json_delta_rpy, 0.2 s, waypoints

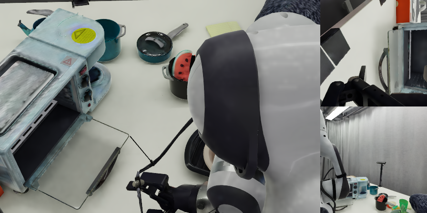R 334 186 104, 31 82 -48, 27 41 87, 88. Camera -122 144 955, 65 -1 -76, -2 -100 0

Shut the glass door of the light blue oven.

{"arm": {"position": {"x": 7.2, "y": 40.3, "z": -10.3}, "rotation": {"roll": 2.6, "pitch": -2.5, "yaw": 2.4}}}
